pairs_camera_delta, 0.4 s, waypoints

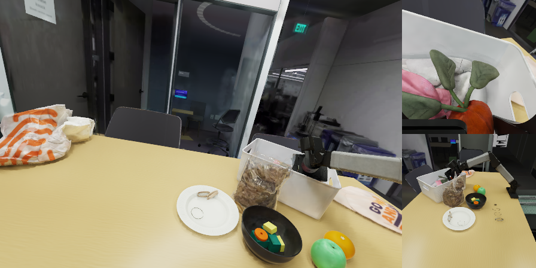R 484 205 741, 45 33 83, 87 5 -49, 74. Camera 451, 17 -93 -33

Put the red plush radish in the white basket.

position x=+7 y=-40 z=-16 rotation rx=+1.5 ry=-0.1 rz=-1.4
